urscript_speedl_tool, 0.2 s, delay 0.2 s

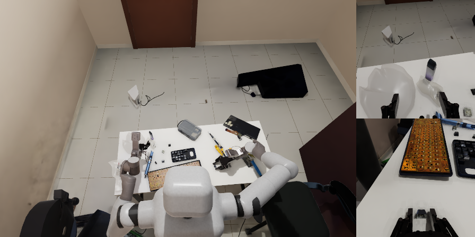R 220 1283 445, -82 50 -28, -32 1 95, 30. L -265 1165 569, 3 57 82, 100 1 -4, 70. Camera 1296, -2 84 54, 100 2 0

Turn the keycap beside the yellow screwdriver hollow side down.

speedl(in_tool([0.015, 0.004, 0.000, -0.01, -0.72, -0.01]), a=5) # right
rq_move(145) # right
speedl(in_tool([0.000, 0.000, 0.000, 0.00, 0.00, 0.00]), a=5) # left
rq_move(0) # left
